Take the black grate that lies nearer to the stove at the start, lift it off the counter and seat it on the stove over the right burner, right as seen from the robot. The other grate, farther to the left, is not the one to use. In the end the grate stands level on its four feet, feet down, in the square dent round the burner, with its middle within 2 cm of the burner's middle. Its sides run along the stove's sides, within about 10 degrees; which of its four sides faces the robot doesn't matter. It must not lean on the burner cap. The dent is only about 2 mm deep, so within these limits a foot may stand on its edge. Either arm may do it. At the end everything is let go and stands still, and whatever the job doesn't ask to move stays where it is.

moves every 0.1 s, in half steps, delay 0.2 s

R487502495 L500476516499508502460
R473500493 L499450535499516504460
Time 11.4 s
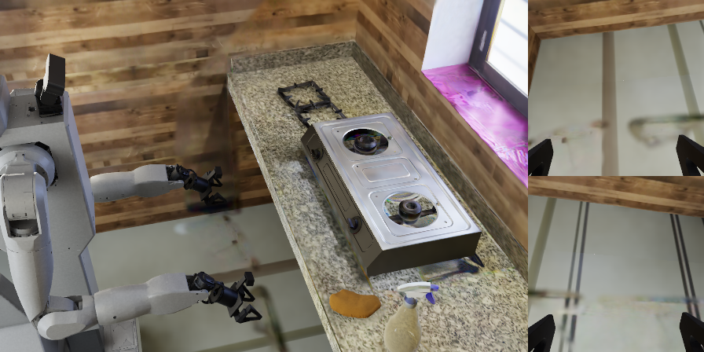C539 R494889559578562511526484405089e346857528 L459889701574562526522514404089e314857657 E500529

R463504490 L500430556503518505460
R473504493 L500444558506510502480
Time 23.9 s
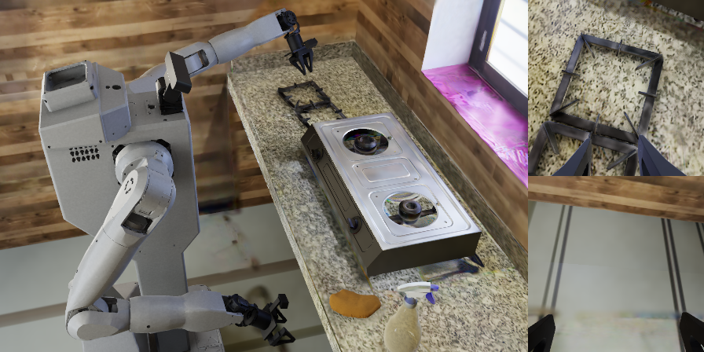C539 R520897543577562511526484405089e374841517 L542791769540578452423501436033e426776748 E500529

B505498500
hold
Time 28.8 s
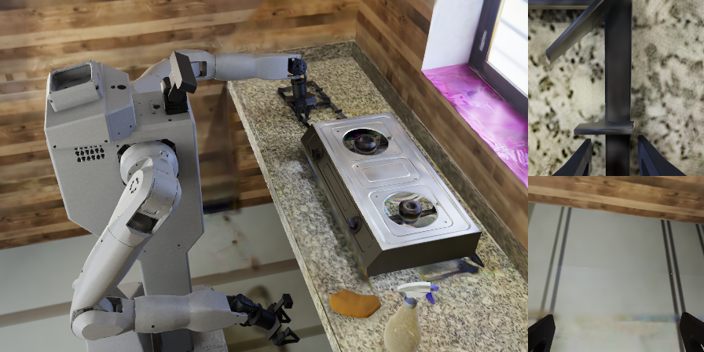C539 R524897544577562511526484405089e377841517 L538834750514595472408501460033e423778749 E500529

L500508500
L500508500500500500467
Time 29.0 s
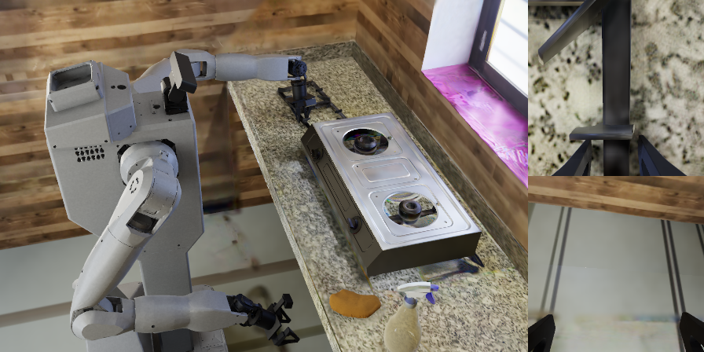C539 R524897544577562511526484405089e377841517 L537835750513595472408501461033e423778749 E500529

L500506500500500500467
L500504500502500500482
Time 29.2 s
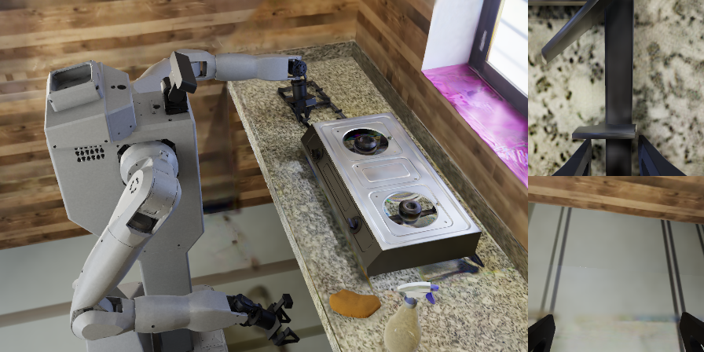C539 R524897544577562511526484405089e377841517 L538835750513595472408501461026e423778749 E500529

L500504502502500500483
L500504502500500500483
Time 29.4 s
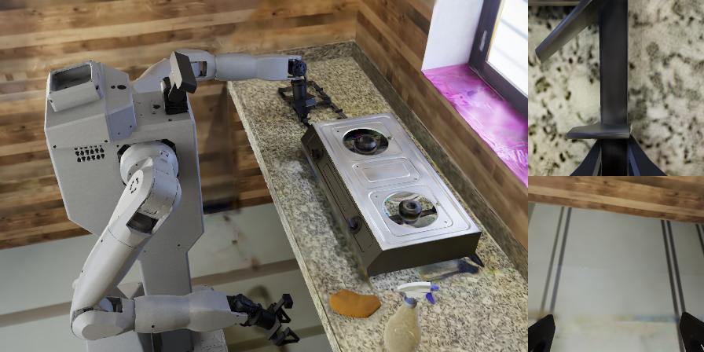C539 R524897544577562511526484405089e377841517 L538835750514595472408501460018e423778749 E500529

L500504502500498500483
hold
L500504500
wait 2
L501498496
L502492492
L503482486
L507474479
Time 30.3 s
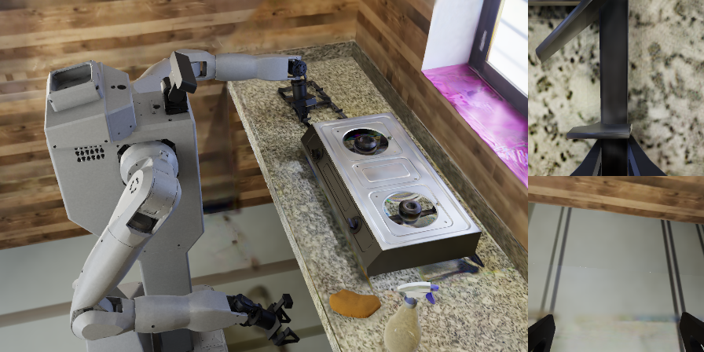C539 R524897544577562511526484405089e377841517 L538835750514595472408501460018e423778749 E500529

L506460477
L510442478
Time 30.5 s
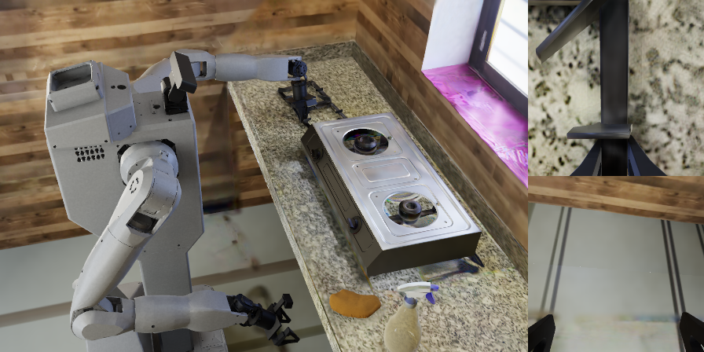C539 R524897544577562511526484405089e377841517 L538835749513595472409501459018e423778749 E500529

L513400481
L516368486
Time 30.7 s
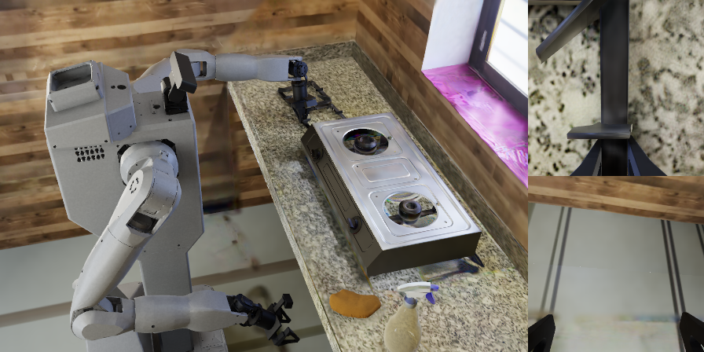C539 R524897544577562511526484405089e377841517 L537834747512595472409499459018e423778749 E500529

L520350487501502494490
L518350486501500494490
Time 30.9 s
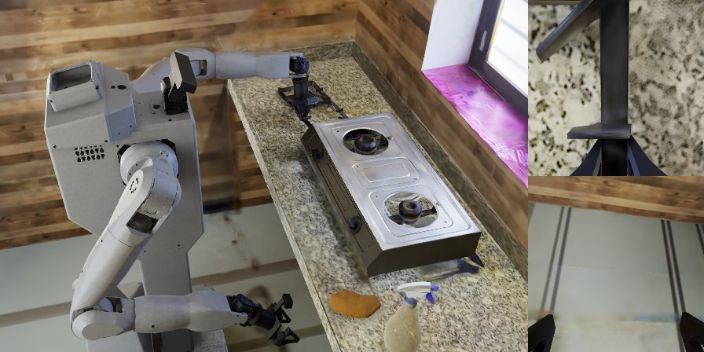C539 R524897544577562511526484405089e377841517 L537829744510595471408498460018e424777749 E500529

L517376475
L519398466
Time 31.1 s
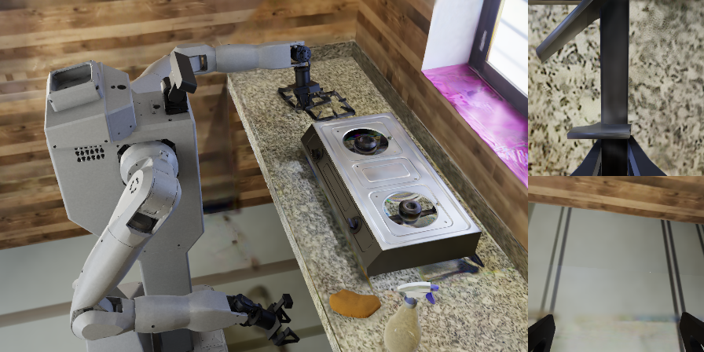C539 R524897544577562511526484405089e377841517 L539813743511595472408498460018e426772750 E500529

L519424457e518464501
L522438446499504496490e521466499
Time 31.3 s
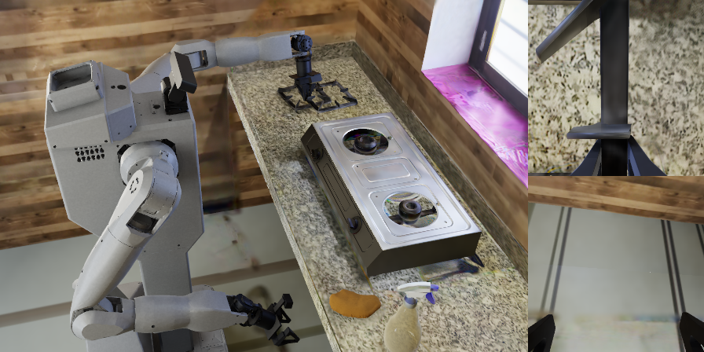C539 R524897544577562511526484405089e377841517 L540802741511595472409499459018e427769750 E500529

L526444432499506496490
L530448425500506494490
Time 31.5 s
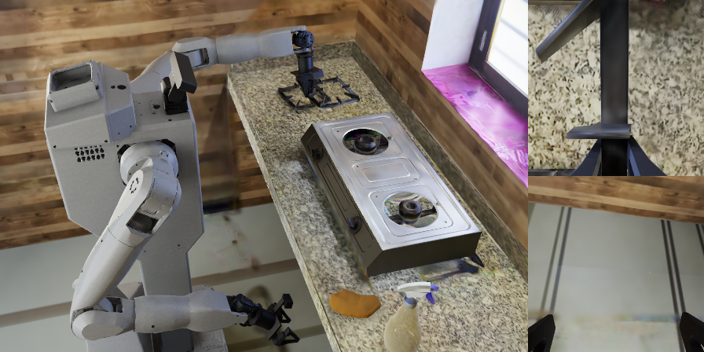C539 R524897544577562511526484405089e377841517 L541799738511596473409499459018e429767750 E500529

L527462437499504496490
L523478436
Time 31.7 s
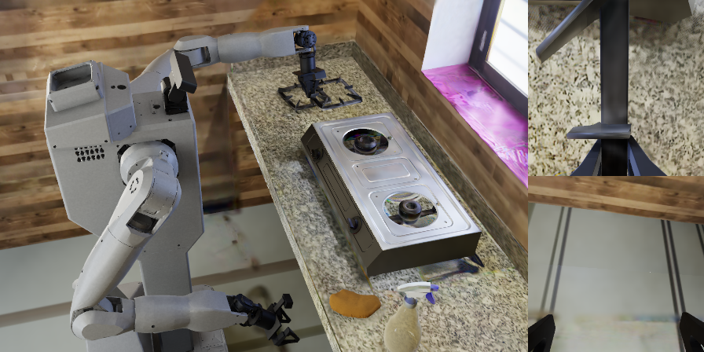C539 R524897544577562511526484405089e377841517 L543795732511595472408499460018e431765750 E500529

L524482432e529480493
L526482424500504498490e531476492
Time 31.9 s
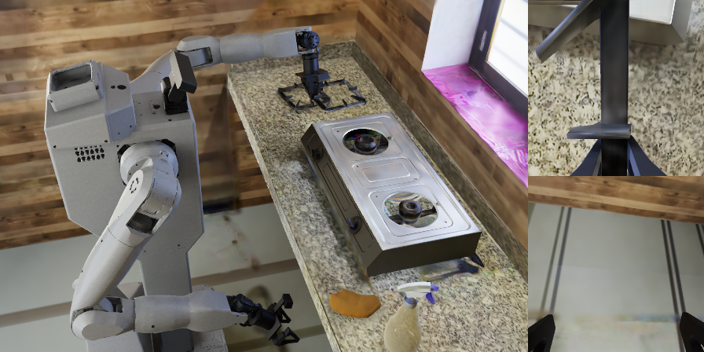C539 R524897544577562511526484405089e377841517 L545793726512595472408500462018e433765749 E500529

L523468444499506496490
L527464443498506493490
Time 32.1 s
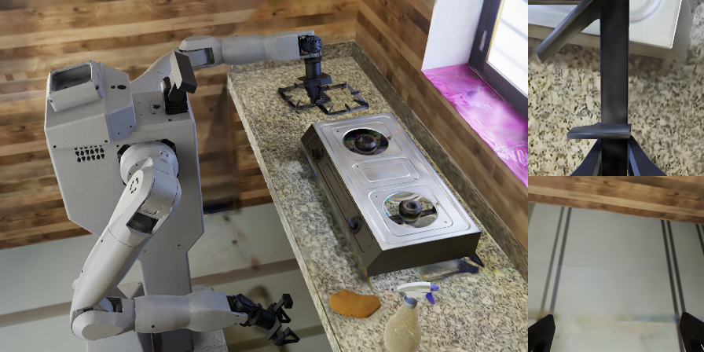C539 R524897544577562511526484405089e377841517 L547795719510596473408499461018e436764748 E500529

L525474434
L526482424e536480487
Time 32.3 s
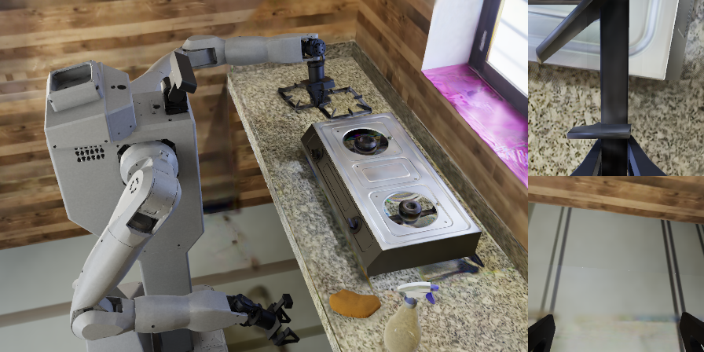C539 R524897544577562511526484405089e377841517 L549794713511595472407499463018e439763747 E500529

L519482441e529474491
L522470440501506496490
